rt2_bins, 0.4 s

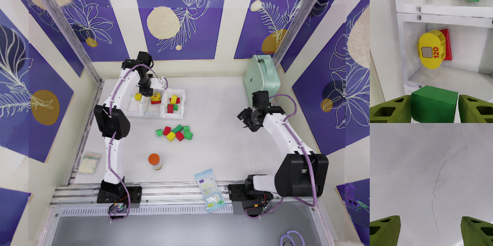R 317 -314 124, 41 -1 -91, -66 -69 -29, 50. L 513 181 159, 34 -4 -94, -94 4 -34, 37. Camera -112 -8 853, 51 0 -86, -2 -100 -1

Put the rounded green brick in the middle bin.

0 128 128 128 128 128 128 117 129 133 117 131 134 126 183
